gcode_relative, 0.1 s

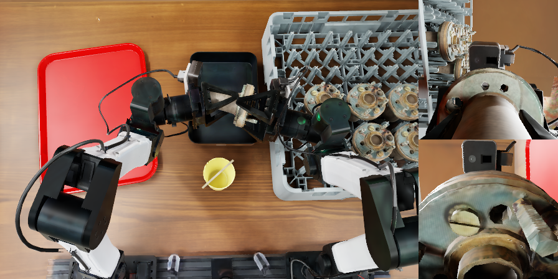R 324 -46 208, 28 96 -1, -2 -1 -100, 95. L 348 -27 208, 15 -99 -2, 4 -2 100, 46. Camera 42 30 909, 30 -1 -95, -3 -100 0

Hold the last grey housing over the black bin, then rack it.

T1 G91 G1 X1.3 Y-1.9 Z0.2 A0.0 B-0.1 C-0.2 S95.0
T2 G91 G1 X-1.5 Y-1.7 Z0.0 A0.0 B0.0 C-0.3 S0.0
